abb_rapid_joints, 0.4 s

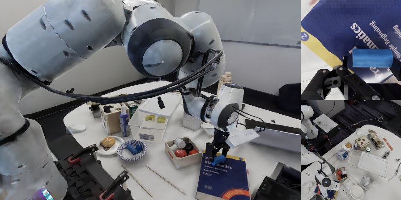R joints -41 61 21 -91 -33 145 -74, 615 -239 64, 0 1 -100, -94 34 0, 69. Camera -17 -461 649, 63 64 -44, 70 -71 -2
MoveAbsJ [-40.9,60.8,20.6,-91.1,-32.5,145.4,-74.3], vmax, fine, tool0;
g_MoveTo 69.2;

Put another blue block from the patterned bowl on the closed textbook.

MoveAbsJ [-41.0,60.0,20.6,-91.9,-32.5,145.5,-74.1], vmax, fine, tool0;
g_MoveTo 69.5;
